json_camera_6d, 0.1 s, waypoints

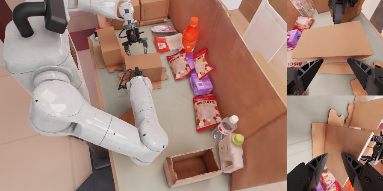R -9 -101 1102, 2 -26 97, -27 -93 -24, 40. L -32 -234 1158, 23 90 37, -97 22 6, 83. Camera 993, 0 -51 -86
{"right": {"position": [-0.009, -0.101, 1.102], "rotation": [-0.962, 0.257, 0.088, -0.271, -0.931, -0.244], "gripper": 0.040}, "left": {"position": [-0.032, -0.234, 1.158], "rotation": [0.027, 0.379, -0.925, -0.972, 0.225, 0.063], "gripper": 0.083}}

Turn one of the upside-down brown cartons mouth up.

{"right": {"position": [-0.011, -0.106, 1.105], "rotation": [-0.963, 0.256, 0.087, -0.270, -0.931, -0.246], "gripper": 0.040}, "left": {"position": [-0.032, -0.227, 1.154], "rotation": [0.017, 0.371, -0.929, -0.974, 0.217, 0.068], "gripper": 0.082}}
